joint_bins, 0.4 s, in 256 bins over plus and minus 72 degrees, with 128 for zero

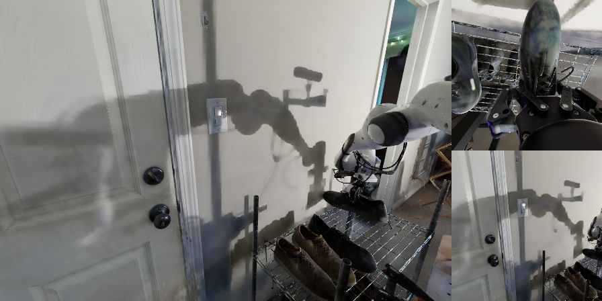R joints -33 72 -22 -73 35 141 110, 461 -551 -106, 2 -2 -100, 5 -100 2, 78. Camera 141 554 476, 80 -55 -27, -57 -82 -4

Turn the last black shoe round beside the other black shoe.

129 122 127 124 127 127 128 109
